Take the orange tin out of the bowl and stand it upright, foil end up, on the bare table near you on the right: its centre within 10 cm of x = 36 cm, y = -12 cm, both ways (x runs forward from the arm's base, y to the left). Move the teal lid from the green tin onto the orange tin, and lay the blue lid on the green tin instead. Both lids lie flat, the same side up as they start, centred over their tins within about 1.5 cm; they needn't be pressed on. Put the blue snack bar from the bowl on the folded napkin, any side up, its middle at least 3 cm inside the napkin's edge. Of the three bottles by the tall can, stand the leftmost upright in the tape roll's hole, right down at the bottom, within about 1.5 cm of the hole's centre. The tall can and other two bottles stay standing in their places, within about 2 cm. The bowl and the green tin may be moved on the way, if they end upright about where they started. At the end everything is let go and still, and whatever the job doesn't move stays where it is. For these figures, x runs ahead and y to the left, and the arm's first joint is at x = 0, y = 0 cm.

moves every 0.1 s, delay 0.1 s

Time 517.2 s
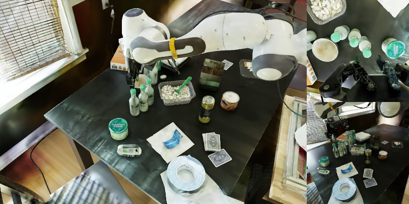C547 R479688455495600503472501404049e595607411

R497494496
R499496497
R501499498
R502500498
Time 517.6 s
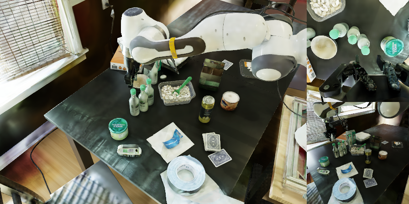C547 R477687454493600503473501404049e594607411

R502500498
R502500499e501497503
R502500499e501497503
R503499500
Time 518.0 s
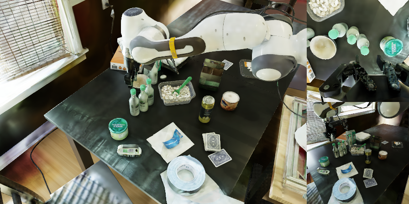C547 R477687453493600501473499404049e594607411

R503497502
R502497502
R501498501
hold
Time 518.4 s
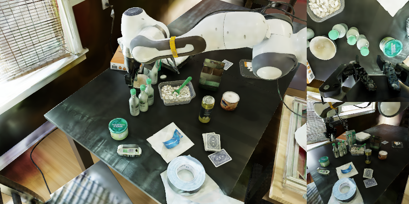C547 R478687453494600502473500404049e595607412

hold
hold
hold
hold
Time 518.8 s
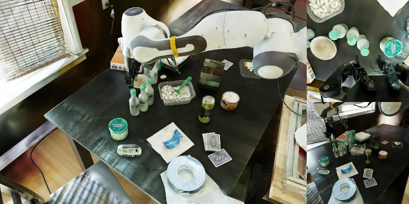C547 R478687453493600502473500404049e595606412

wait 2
R499510501
R498520501
R497520501
R496524501
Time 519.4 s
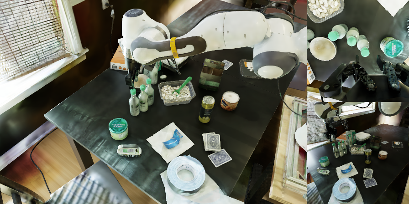C547 R478689453493600502472500404049e595606412

R495525502
R494525503
R495520503
R494518503
